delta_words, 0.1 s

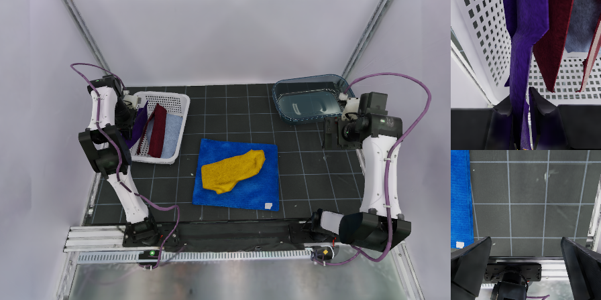R 369 714 425, -1 87 49, 100 -1 2, 86. L -398 823 539, 0 100 4, 99 0 -13, 11. Camera 954, -1 87 50, 100 1 0

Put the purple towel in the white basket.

R right 0 tipaway 0 L right 4 down 6 away 10 tipaway 8 tipright 2 close 11
